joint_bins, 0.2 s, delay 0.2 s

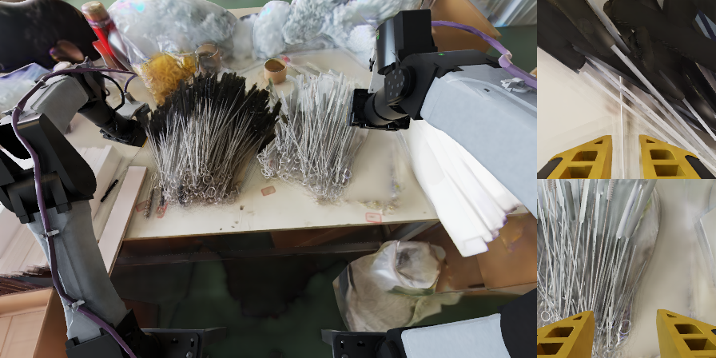R joints 5 96 80 -40 8 10, 434 -216 188, 57 -9 -82, -14 -99 1, 39. L joints 20 148 132 -65 8 36, 508 386 25, 19 -9 -98, -30 -95 3, 14. Camera 62 -23 570, 50 4 -87, 1 -100 -4

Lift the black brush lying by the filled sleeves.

128 128 128 128 128 128 109 128 129 130 126 128 128 38
